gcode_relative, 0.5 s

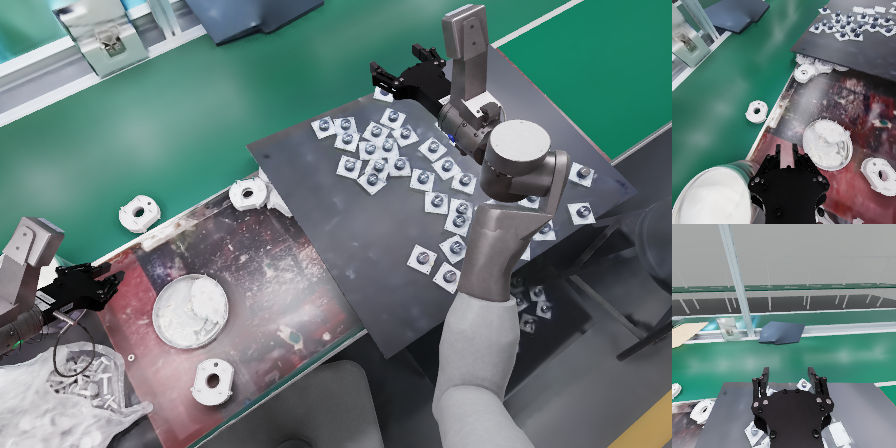R 576 -334 266, 93 27 -26, 28 -96 -2, 70. L 390 177 111, 52 -45 -73, -68 -73 -3, 21. Camera 126 -125 785, 37 -10 -93, -23 -97 1

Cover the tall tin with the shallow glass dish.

T2 G91 G1 X-11.9 Y-22.2 Z-21.0 A2.5 B3.8 C-3.6 S20.3
